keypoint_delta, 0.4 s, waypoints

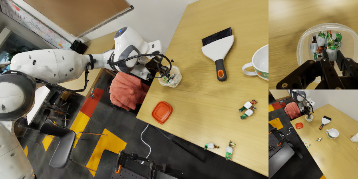R -267 552 541, -1 100 1, -66 -1 75, 20. Camera 631, -54 59 60, 74 67 0

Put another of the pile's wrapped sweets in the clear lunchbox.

R504516501490500512516501481
